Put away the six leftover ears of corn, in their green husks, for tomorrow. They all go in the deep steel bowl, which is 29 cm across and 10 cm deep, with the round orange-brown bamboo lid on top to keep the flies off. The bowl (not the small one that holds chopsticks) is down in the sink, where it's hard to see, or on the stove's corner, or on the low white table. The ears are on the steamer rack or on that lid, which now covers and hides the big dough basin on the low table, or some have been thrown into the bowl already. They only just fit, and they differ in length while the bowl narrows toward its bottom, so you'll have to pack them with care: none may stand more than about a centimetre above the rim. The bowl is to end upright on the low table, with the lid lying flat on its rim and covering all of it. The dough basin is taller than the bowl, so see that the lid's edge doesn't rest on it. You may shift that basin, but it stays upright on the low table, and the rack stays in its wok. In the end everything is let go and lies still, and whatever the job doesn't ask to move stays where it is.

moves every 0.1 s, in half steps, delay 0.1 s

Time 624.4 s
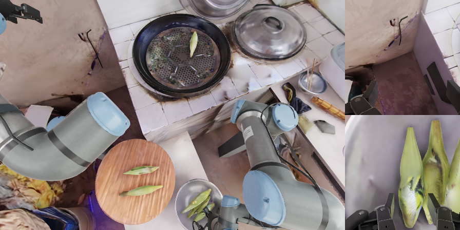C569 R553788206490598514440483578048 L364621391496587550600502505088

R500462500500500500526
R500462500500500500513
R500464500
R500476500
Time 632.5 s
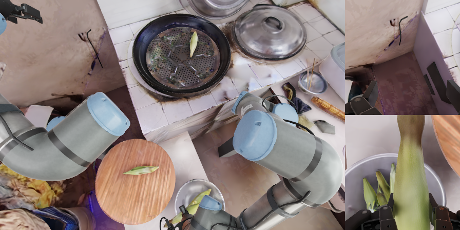C569 R524752211492598517452482586042 L364621391496587550600502505088

R616482509506480506490
R550492505503492503490
R511498501
hold
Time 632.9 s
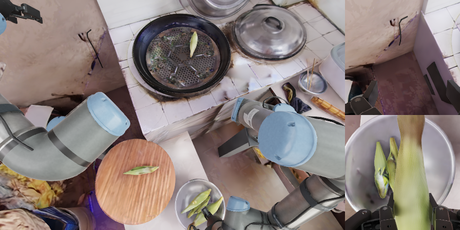C569 R544749212486597520443476579042 L364621391496587550600502505088

hold
hold
R499520496
R498568492
R498628492
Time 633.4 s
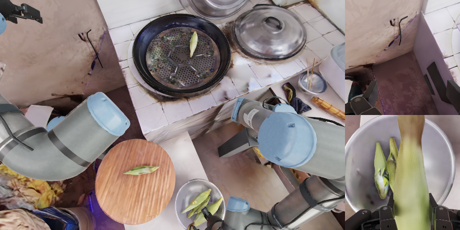C569 R544751212486597520444476579042 L364621391496587550600502505088

R499666498
R502662508
R503618510
R502558508
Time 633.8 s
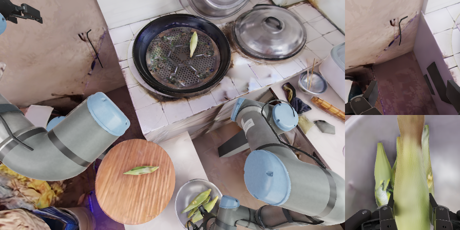C569 R544777212486597520444476579042 L364621391496587550600502505088

R501516502
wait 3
R501506502
R501510502
R500514500
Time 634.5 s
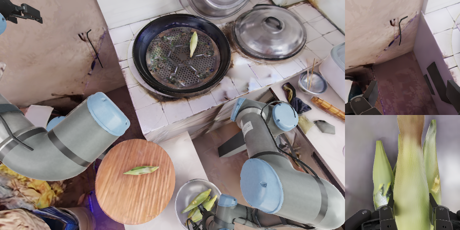C569 R544782212486597520444476579042 L364621391496587550600502505088

R500514500
R499514498
R500512500
R499512498
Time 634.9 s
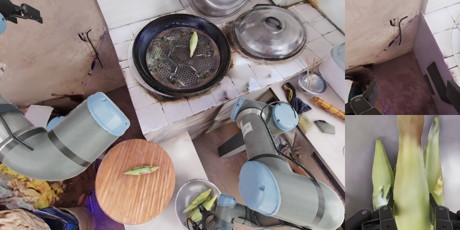C569 R544784212486597520444476579042 L364621391496587550600502505088

R500512500
R500514500
R500514500
R500508500500500500514
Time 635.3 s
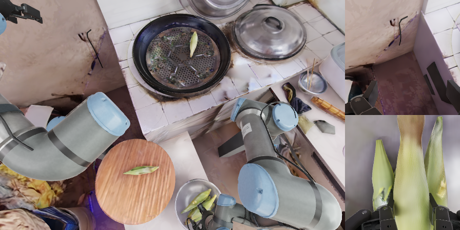C569 R544786212486597520444476579042 L364621391496587550600502505088

R500502500500500500508
R500500500500500500508
hold
R501488497
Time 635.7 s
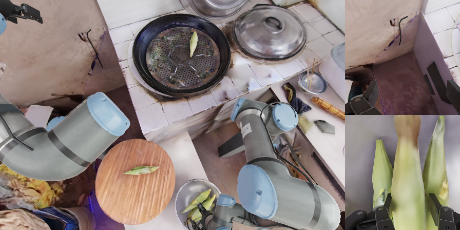C569 R544787212486597520444476579050 L364621391496587550600502505088

R503476495
R505466494
R505474494
R503474497500500500525
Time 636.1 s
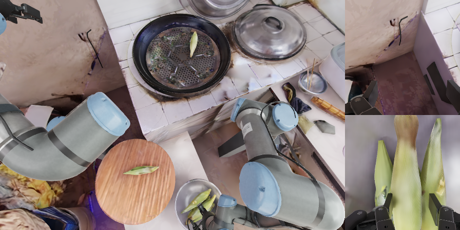C569 R544783211486597520444476579050 L364621391496587550600502505088

R502472499500500500525
R500464500500500500523
R500464500500500500510
R500474500
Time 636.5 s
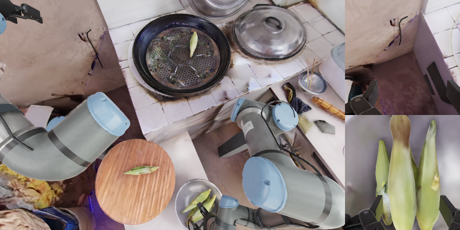C569 R544778211486597520444476579075 L364621391496587550600502505088

R500486500
hold
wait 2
R490492503498502501500
R461476517498510501500
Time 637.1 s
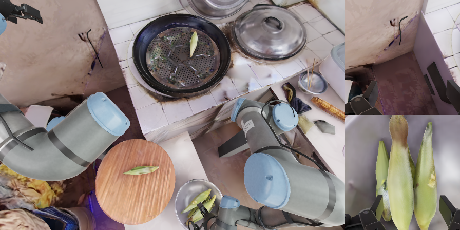C569 R544776211486597520444476579075 L364621391496587550600502505088

R420450540497524499500
R381420567497538499500
R352396597493550498500
R334376630494556500500
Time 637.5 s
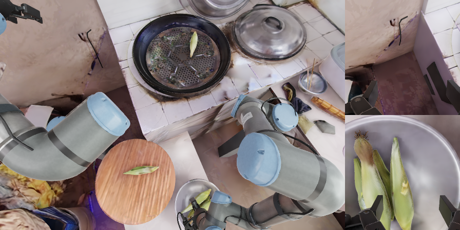C569 R530766220490597521457477587075 L364621391496587550600502505088

R327358668491564499500
R335344701494568500500
R399398639494544500500
R415396655496544501500
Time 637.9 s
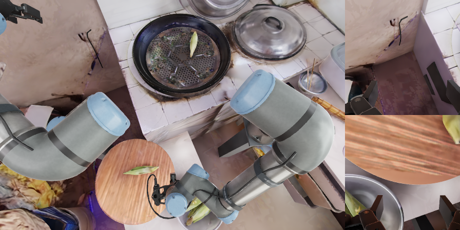C569 R500741249498598519493481598075 L364621391496587550600502505088

R426386683494548500500
R434394668496546501500
R457400663494542502500
R475398674496544501500
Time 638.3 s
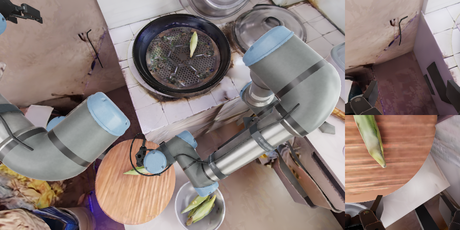C569 R488724278502599516519484597075 L364621391496587550600502505088

R478366729492556502500
R499388689494546502500
R510416644496534501500
R511448589498522501500
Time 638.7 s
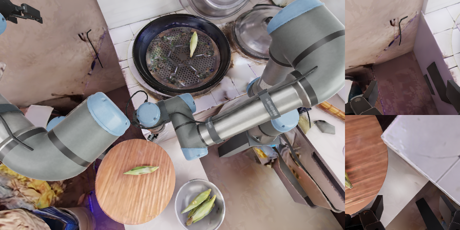C569 R486704312505599512547487588075 L364621391496587550600502505088

R506476538498510501500
R501492508
hold
hold
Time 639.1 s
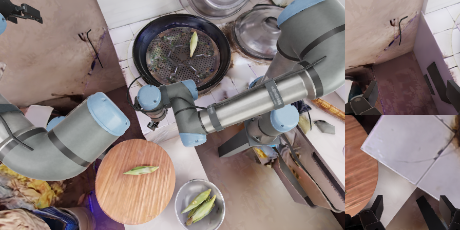C569 R487699320506599511553488584075 L364621391496587550600502505088

hold
R497500511500504500500
R489504545500512500500
R480508596499524503500
R477512652497536503500
R481516699495548504500
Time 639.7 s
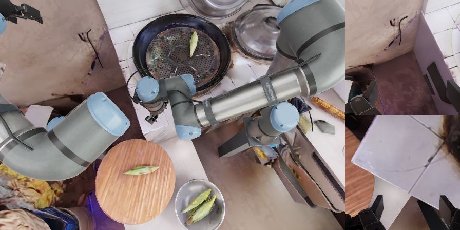C569 R485699331506599510560489579075 L364621391496587550600502505088

R495518741495558504500
R518524774495564504500
R548526795497566505500
R580530804497568505500
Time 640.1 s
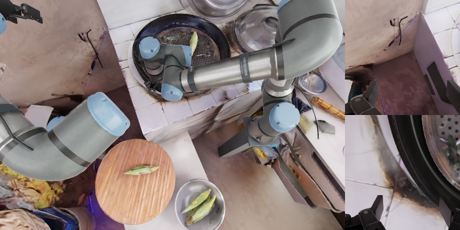C569 R485702374506600505584493553075 L364621391496587550600502505088

R562520696497544505500
R579522691497544505500
R605524699497546505500
R597522681499542503500
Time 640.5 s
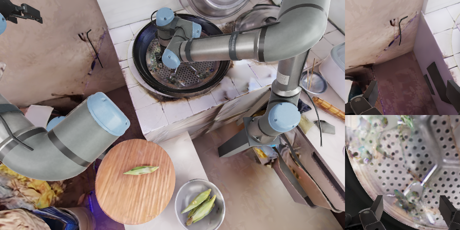C569 R498706415503600502597496524075 L364621391496587550600502505088

R604520656499538503500
R614522648499538504500
R652526682499548504500
R623522631499534504500
